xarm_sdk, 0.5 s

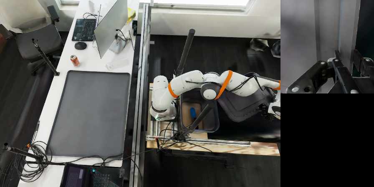R 694 -57 298, -14 41 -90, 48 -77 -42, 28. Camera -101 -597 1481, -4 46 -89, 100 7 0
arm.set_servo_cartesian([694.5, -57.2, 297.8, -155.0, -5.0, 30.0])
arm.set_gripper_position(271)

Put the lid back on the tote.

arm.set_servo_cartesian([635.5, -26.2, 315.4, -156.6, -5.3, 48.8])
arm.set_gripper_position(0)
